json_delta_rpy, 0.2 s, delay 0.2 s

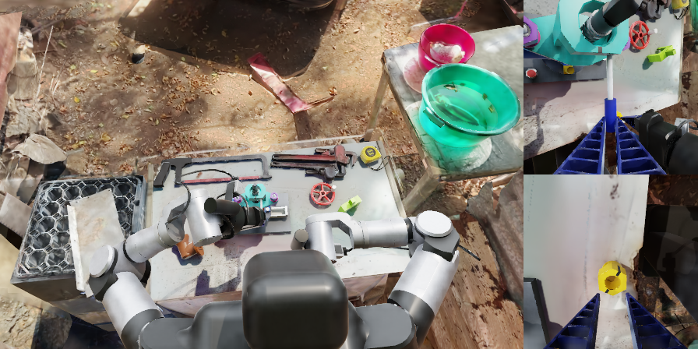R 237 -113 76, 0 0 -100, -100 -6 0, 32. L 341 15 231, 25 -49 -84, -1 -87 50, 13. Camera 18 17 1204, 44 -1 -90, -6 -100 -2

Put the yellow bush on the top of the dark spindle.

{"right": {"grip": 0.30}, "left": {"position": {"x": -4.7, "y": 0.4, "z": 0.0}, "grip": 0.00}}
